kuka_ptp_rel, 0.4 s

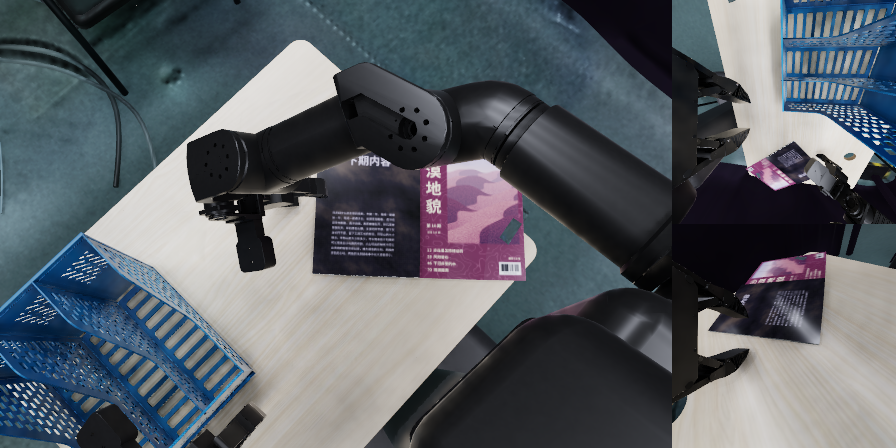R joints -82 -1 128 -54 -7 3 86, 428 -120 30, -25 -49 -83, 55 63 -54, 55. L joints -26 96 -43 -141 153 35 42, 228 190 194, 3 -44 -90, 5 -90 44, 45. Camera 207 39 993, 15 -16 -98, -72 -70 0

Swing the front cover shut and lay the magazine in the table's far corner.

R: PTP_REL {A1 0.12, A2 -0.07, A3 -0.28, A4 0.37, A5 -0.11, A6 -0.46, A7 -0.01}
R: GRIP(56.1)
